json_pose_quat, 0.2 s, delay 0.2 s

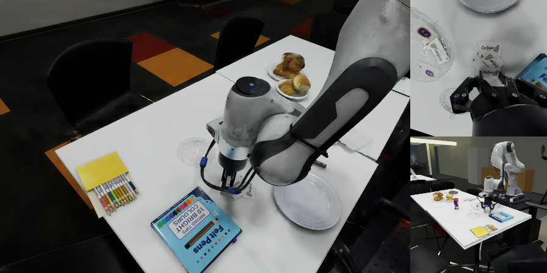R 499 214 10, 0 0 -100, -67 75 -1, 53. Camera 250 526 597, 53 -46 -71, -59 -80 7
{"arm": {"position": [0.499, 0.214, 0.010], "rotation": [0.002, -0.356, 0.934, -0.003], "gripper": 0.053}}

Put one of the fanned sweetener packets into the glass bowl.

{"arm": {"position": [0.500, 0.202, 0.082], "rotation": [-0.001, -0.359, 0.933, 0.001], "gripper": 0.014}}
